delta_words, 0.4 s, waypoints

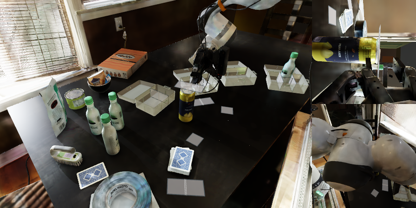R 137 392 683, -43 17 -89, -8 -99 -15, 39. Camera 546, -2 60 80, 100 3 0

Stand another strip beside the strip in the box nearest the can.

R left 13 down 1 near 25 tipnear 1 tipleft 1 open 1
